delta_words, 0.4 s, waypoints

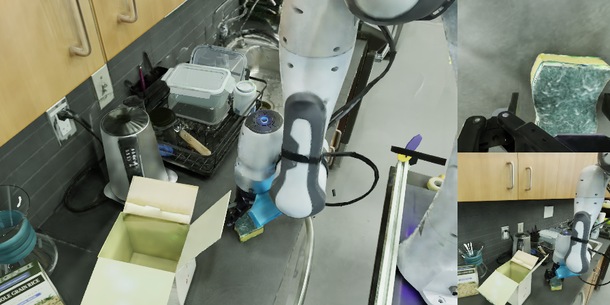R 44 781 571, -6 100 8, -84 -1 -54, 89. Camera 801, 0 69 72, 100 0 0

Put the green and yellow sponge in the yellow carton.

R left 7 down 3 away 3 tipaway 0 open 1
